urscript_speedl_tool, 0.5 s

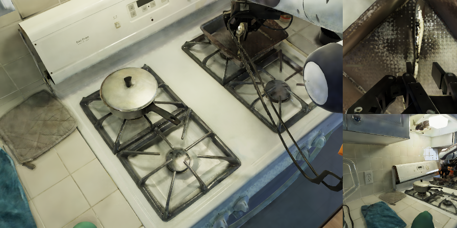R 227 705 768, -1 100 -2, -100 -1 6, 34. Camera 763, 0 84 54, 100 0 0

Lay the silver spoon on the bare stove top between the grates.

speedl(in_tool([0.000, 0.000, 0.027, 0.01, 0.00, 0.00]), a=5)
rq_move(157)
